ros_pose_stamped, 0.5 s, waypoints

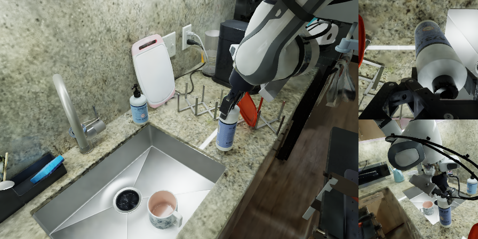R 512 -174 336, 20 -2 -98, 13 99 0, 61. Camera 369 401 795, 37 -66 -65, -87 -49 0
pose: {position: {x: 0.5115, y: -0.1737, z: 0.3362}, orientation: {x: 0.067, y: 0.993, z: -0.006, w: 0.100}}
gripper: {position: 0.0615}

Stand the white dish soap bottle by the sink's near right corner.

pose: {position: {x: 0.4363, y: -0.1547, z: 0.3418}, orientation: {x: 0.067, y: 0.992, z: -0.007, w: 0.106}}
gripper: {position: 0.0221}
